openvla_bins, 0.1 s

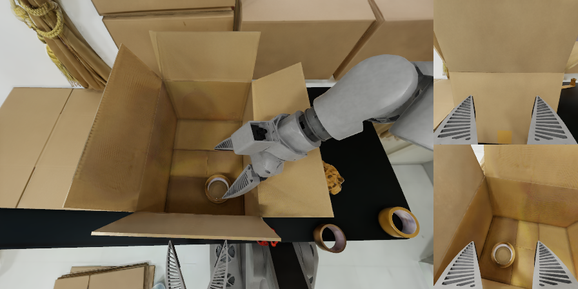R 15 69 467, -57 40 71, -16 -91 39, 119. L -45 243 435, -1 -84 53, 100 -1 0, 120. Camera 698, 0 -40 -91

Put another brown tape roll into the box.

141 121 115 127 123 136 255 128 128 128 128 128 128 254
